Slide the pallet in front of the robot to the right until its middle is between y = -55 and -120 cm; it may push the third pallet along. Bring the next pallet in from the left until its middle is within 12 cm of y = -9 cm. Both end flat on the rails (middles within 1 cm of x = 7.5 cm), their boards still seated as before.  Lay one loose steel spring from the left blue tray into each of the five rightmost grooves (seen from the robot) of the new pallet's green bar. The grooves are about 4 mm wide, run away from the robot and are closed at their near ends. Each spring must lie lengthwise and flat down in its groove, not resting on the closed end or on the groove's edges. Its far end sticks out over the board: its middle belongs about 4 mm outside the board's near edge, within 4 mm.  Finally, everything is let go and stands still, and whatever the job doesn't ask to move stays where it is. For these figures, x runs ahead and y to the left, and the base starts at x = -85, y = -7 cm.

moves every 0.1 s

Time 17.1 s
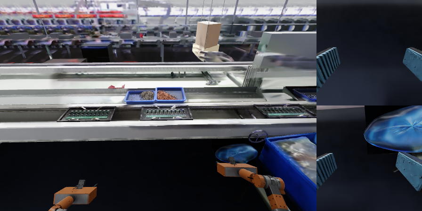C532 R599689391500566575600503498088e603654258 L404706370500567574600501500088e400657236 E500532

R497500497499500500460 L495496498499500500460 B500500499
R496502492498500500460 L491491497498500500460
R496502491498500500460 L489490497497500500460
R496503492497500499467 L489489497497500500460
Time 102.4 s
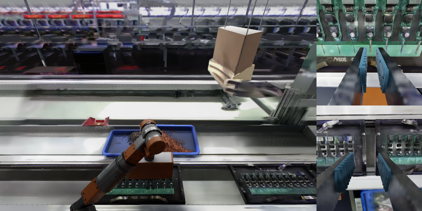C532 R671627336500596527600500500033e652621281 L493644332499600500600501501011e446623302 E500532

L495480509500496500500
L490475518500493500500
L486473526500492499500
L482472531500492499500e487475525
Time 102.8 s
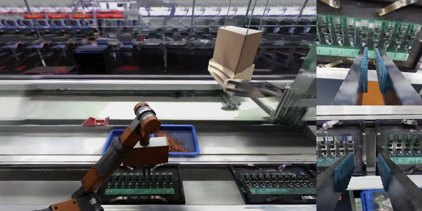C532 R671627336500596527600500500033e652621281 L488633340500600499599500511009e446616308 E500532

L481472533501492500500e485472527
L479472535501491501500
L489484519500495500500
L498496504
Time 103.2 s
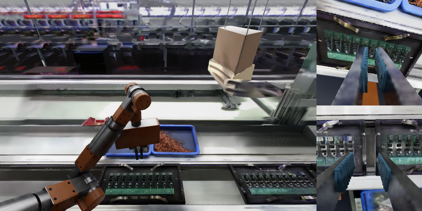C532 R671627336500596527600500500033e652621281 L481624351499600500598501521009e441607316 E500532

hold
hold
L499503507501498501500e493497504
L495511522501491501500e476490514
L486520539501483502500e457480523
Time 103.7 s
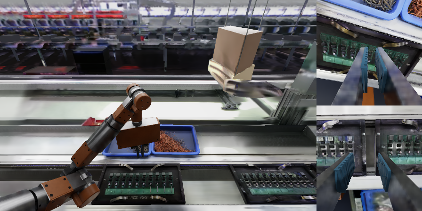C532 R671627336500596527600500500033e652621281 L481628357499600500595500530009e434604319 E500532

L472526550501476502500e445471527
L461526552500471500500e442468524
L457519547500472500500e450469517
L468509531500481500500e469478510
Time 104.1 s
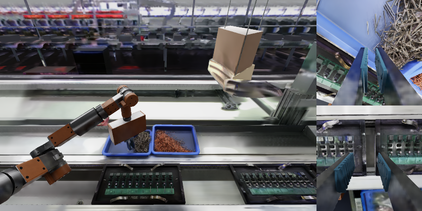C532 R670627336500596527600500500033e652621281 L466638377500600500577500564009e413592328 E500532

L486502512500492500500e488491504
L497500502
hold
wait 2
L500504500500501500500
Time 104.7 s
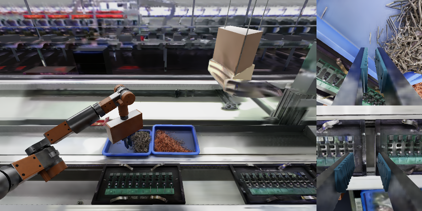C532 R670627336500596527600500500033e652621281 L464639379500600500574500567009e411591329 E500532

L500507499
L499507499500501500500
L500507500e506512496
L500507500500501500500e508513495
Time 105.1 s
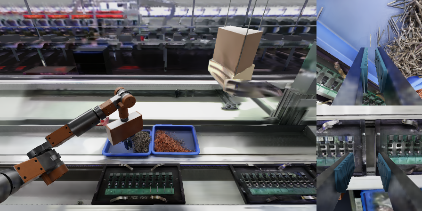C532 R670627336500596527600500500033e652621281 L464641379499600501575500566009e411594328 E500532

L502507498
L500505499
L500504499500501500500
L500504499
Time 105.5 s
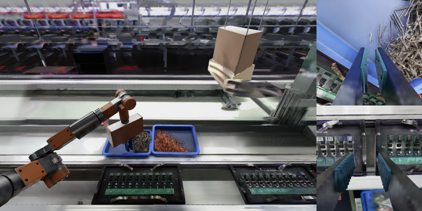C532 R671627336500596527600500500033e652621281 L464644378500600500576500565009e412596327 E500532

L500504500
L500504500e505506497
L500505500e505507497
L501504499
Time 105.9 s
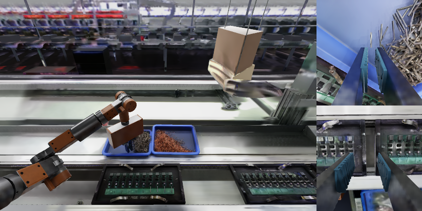C532 R671627336500596527600500500033e652621281 L464645378499600500576500565009e413598326 E500532

L500503499
L500504500
L500504500
L500504500
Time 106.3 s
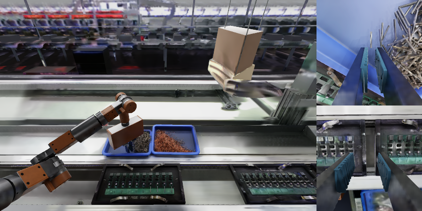C532 R671627336500596527600500500033e652621281 L464647378500600500576500565009e413599325 E500532

L500504500
L500503500500501500500
hold
hold
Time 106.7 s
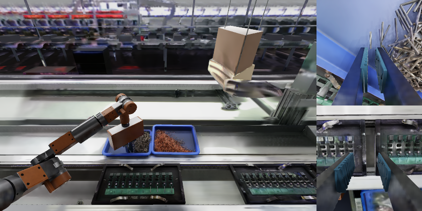C532 R671627336500596527600500500033e652621281 L465648378500600500576500565009e413599325 E500532

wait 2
L499502500
L499503501
L499502501
L499502500
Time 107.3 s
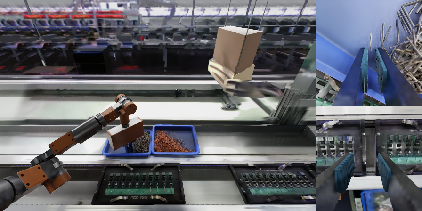C532 R671627336500596527600500500033e652621281 L464649378500600500576500565009e413600325 E500532

L499503500
L500504500
L500503500
L500503500
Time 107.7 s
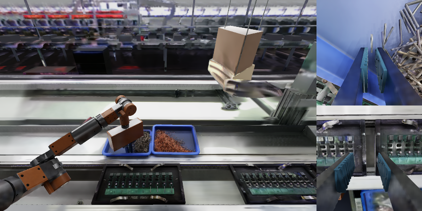C532 R671627336500596527600500500033e652621281 L464650378500600500576500565009e413600325 E500532

L500503500
L500500500
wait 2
L500499499
L500498499
hold
L500500500500500500491
L500500500500500500491
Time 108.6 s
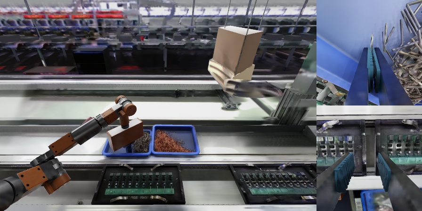C532 R671627336500596527600500500033e652621281 L464650378500600500576500565001e412600325 E500532

hold
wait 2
L500494500
L500488500
L500477500
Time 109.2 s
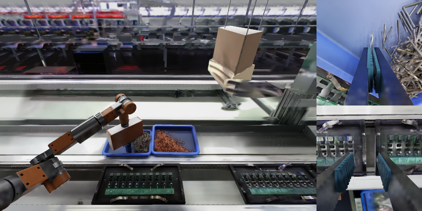C532 R671627336500596527600500500033e652621281 L463647378499600500577501564001e413599326 E500532

L500468501
L504467491500508500500
L507470481500516500500
L510471472501518500500
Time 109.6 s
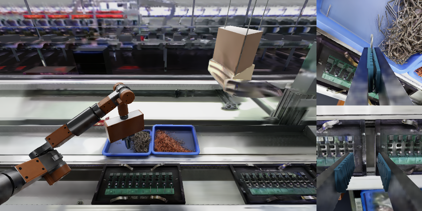C532 R671627336500596527600500500033e652621281 L466633372500600500585501552001e413594327 E500532

L513471464501518500500e508504498
L514472463500518499500e513504498
L515472462500518499500
L509484479500510500500
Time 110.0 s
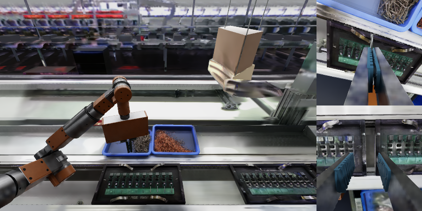C532 R671627336500596527600500500033e652621281 L471621357500600500596500529001e417594327 E500532

L503496497
hold
hold
hold
L501505497500501500500e502507497
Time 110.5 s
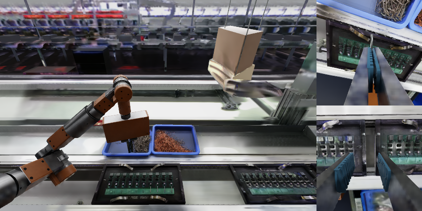C532 R671627336500596527600500500033e652621281 L472621356499600500596501528001e418596326 E500532

L505518489501505501500e510523490
L511533478501510502500e519540480
L515541467500512501500e526551470
L516542459499512500500e529556461
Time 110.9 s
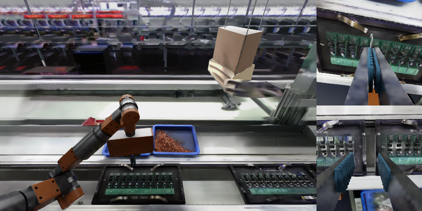C532 R671627336500596527600500500033e652621281 L476635346497600502599503514001e426611317 E500532

L516538456498511499500e531553456
L514530457498509498500e528544456
L510522464498506498500e522533462
L507513477498503498500e514519476
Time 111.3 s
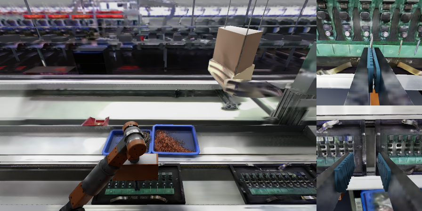C532 R671627336500596527600500500033e652621281 L480646331499600500600501502001e436628301 E500532

L503505491e505507491
L500501498
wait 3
L501502500
L502504500
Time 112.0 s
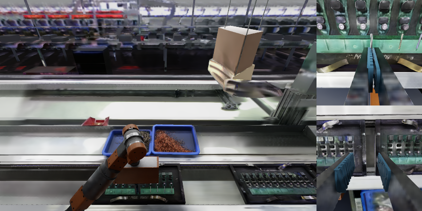C532 R671627336500596527600500500033e652621281 L481647329500600500600500501001e438630299 E500532

L502505500
L501503500
L501502499
L502503499
